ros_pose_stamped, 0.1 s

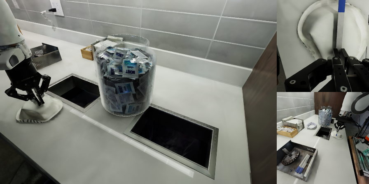R 331 -40 55, 0 0 -100, 100 0 0, 9. Camera 224 -541 395, 66 43 -61, 56 -83 3
pose: {position: {x: 0.3306, y: -0.0403, z: 0.0547}, orientation: {x: -0.708, y: -0.706, z: 0.000, w: 0.000}}
gripper: {position: 0.0089}

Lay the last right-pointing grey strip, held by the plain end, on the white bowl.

pose: {position: {x: 0.3306, y: -0.0404, z: 0.0497}, orientation: {x: -0.708, y: -0.706, z: 0.000, w: 0.000}}
gripper: {position: 0.0000}
